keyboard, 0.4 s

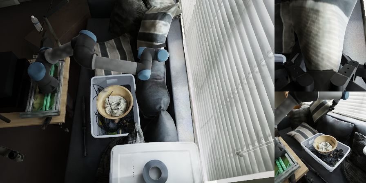R 158 1238 932, 2 80 60, 98 -13 15, 84. Camera 1712, -1 89 45, 100 1 0

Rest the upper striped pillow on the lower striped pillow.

> w2 x54
